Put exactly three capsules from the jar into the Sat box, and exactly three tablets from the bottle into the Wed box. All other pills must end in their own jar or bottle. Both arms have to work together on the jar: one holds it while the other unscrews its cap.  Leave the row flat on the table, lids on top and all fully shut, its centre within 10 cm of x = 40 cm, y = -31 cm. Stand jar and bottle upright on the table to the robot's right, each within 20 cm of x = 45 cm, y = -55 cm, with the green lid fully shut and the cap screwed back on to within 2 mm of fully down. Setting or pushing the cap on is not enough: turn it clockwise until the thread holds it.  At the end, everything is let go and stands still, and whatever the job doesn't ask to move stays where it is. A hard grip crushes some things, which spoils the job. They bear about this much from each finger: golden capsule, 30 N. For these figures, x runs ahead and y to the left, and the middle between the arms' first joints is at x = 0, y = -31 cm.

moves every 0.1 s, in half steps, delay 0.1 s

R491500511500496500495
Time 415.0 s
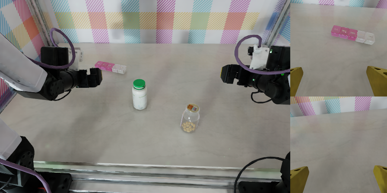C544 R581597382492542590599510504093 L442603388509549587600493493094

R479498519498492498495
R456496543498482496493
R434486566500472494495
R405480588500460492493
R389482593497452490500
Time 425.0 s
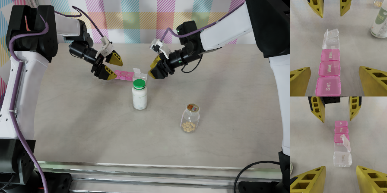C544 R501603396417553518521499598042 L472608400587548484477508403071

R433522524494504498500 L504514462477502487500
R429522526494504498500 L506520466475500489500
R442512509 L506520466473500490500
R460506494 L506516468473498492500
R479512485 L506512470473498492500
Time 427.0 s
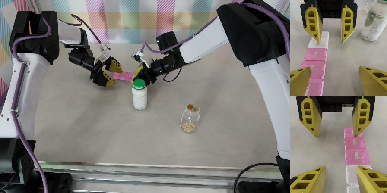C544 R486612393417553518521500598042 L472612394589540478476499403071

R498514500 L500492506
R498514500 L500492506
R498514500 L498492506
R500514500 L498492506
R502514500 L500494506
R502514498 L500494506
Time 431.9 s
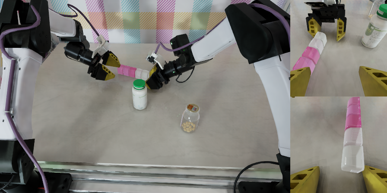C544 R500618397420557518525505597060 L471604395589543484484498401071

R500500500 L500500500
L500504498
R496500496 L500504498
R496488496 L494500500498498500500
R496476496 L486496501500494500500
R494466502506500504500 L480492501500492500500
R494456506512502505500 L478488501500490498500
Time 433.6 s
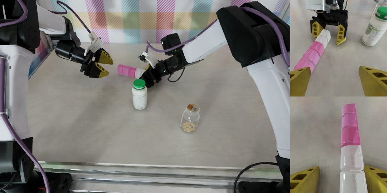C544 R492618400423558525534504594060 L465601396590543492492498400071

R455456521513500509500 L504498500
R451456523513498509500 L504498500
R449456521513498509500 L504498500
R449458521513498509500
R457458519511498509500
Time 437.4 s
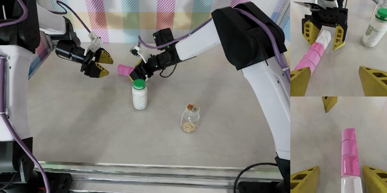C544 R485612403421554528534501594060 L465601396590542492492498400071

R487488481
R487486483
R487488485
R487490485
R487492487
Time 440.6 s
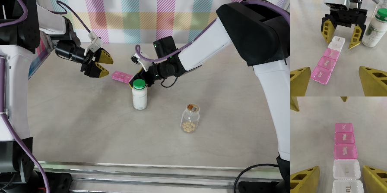C544 R486613392424555535542501591061 L465601396590542492492498400071

R506518506
R508522506
R508524504
R510524503
R510526501
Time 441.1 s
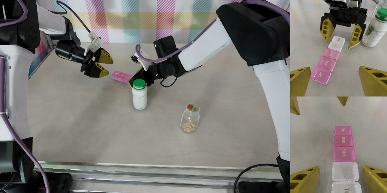C544 R486612392424554536542500591061 L465601396590542492492498400071

R510526501
R508526502
R508524502
R508524502
R506524500
R502522496
R500514496
R498504496
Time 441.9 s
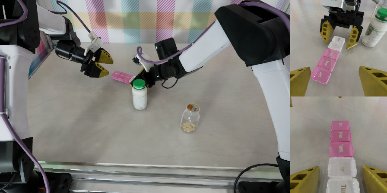C544 R487615393424555536543500590061 L465601396590542492492498400071

R498498496
R498498498
R498498498
R498498498
R498498498
hold
R500506500
R502512502
R504512502
R504510502
R502504504502502500492
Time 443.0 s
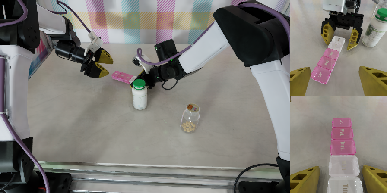C544 R487616392424555535543501590061 L465601396590542492492498400071

R502500504504502500492
R504502504
R504502504
R502502504
R502500506
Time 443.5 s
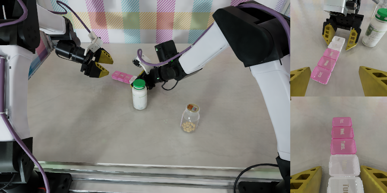C544 R487617392424555535543501590053 L465601396590542492492498400071

R502502504502502500481
R502502504500502500481
R504504504500502498490
R504504502500500498495
R504504502500500498495
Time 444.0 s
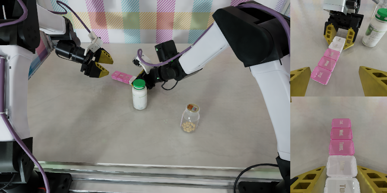C544 R487616393424554536543500590040 L465601396590542492492498400071

R504504502500500498495
R502504502500500498505
R502504502
R502504502
R502504502
R502496502
R502490502
R506478502
R508464500498498500500
R520452499498492500500
R532442496498484500500
R546438491498474500500 L506490500
R549434487500466502500 L514480499500502500500
R547434481500458504500 L532464496500504500500
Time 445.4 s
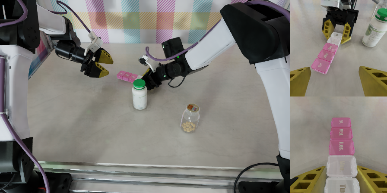C544 R495616394424557531538500592040 L465601396590542492492498400071

R542436473502454506500 L550448495502506500500
R536444470502456508500 L570444494504510500500
R530452468503458510500 L582440497506510500500
R518458469503466512500 L582466503508510498500
R510466471501474512500 L578492505510508497500
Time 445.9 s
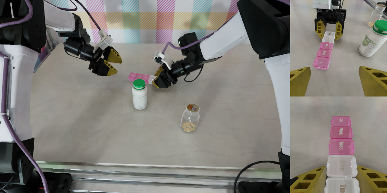C544 R507616394421559518523501597040 L474598393589543486487495401071

R500472474501480512500 L565514510510506497500
R495476476499484512500 L555532511508504498500
R489476479497486510500 L537536508
R487476479495488510500 L526540506
R487476479495490510500 L516534505
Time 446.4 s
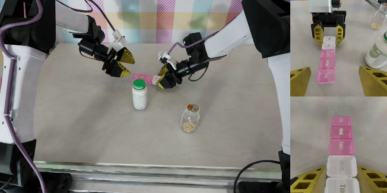C544 R511616393419557514515498599040 L487600393589543483482499402071

R485476481495492510500 L510528505
R485476483495492510500 L508524504
R487476483495492510500 L508524500
R487478485494494508500 L508524498
R489480489496494506500 L508524498
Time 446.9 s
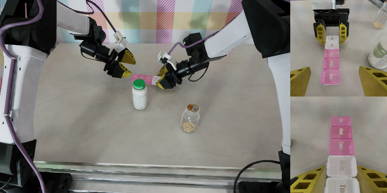C544 R510615392418556511513499599040 L488601394589543485483501402071

R492482492 L508522498
R494484498 L506514498
R496484502 L504504500
R498484506
R498484508 L500496500
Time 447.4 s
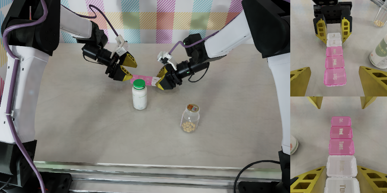C544 R510615390417554508511503599040 L488604394589543484482499402071

R498486508
R498486506
R500490504
R500490504
R500492504
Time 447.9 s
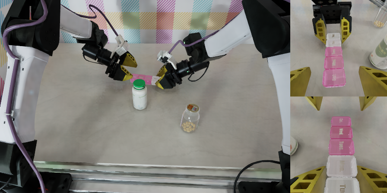C544 R509614390416554508511502599040 L489604394589543484482499402071

R500494502
R500496502
hold
hold
hold
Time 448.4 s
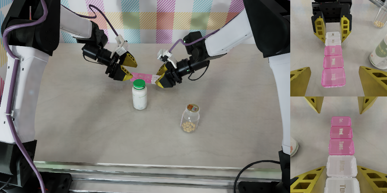C544 R509613391416554509511501599040 L489604394589543484482499402071

hold
L516512499500502500500
L532526500500504500500
L548538499
L556550499500506500500
L540552506
L521552515
L506538526
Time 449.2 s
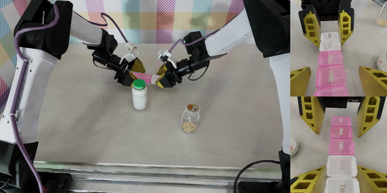C544 R509613391416554509511501599040 L497611392588543479478498402071

L502520534
L502502540506498498500
L505492542506498498500
L502488530
L499490516
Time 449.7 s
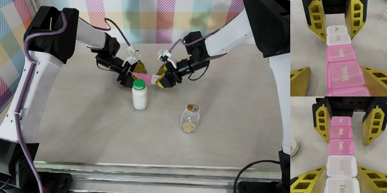C544 R509613391416554509511501599040 L498615396588542480478500402071

L496484508
L496476508
L497468510
L497460512
L497454516
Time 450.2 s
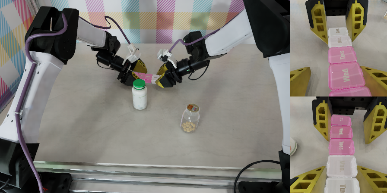C544 R509613391417554510512500599040 L498613397588542480478499402071

L497450520
L500450526
L500452530
R498504492 L498460536
R497510488494498500500 L498470538
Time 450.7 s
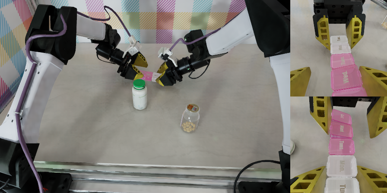C544 R510611393416553512513498599040 L499607399588542479478497402071

R495516482492498498500 L499478542
R493516480490498499500 L499480548506498500500
R493516476490496501500 L499482556510498497500
R491510477490494503500 L495494556510498501500
R493508488 L490508535
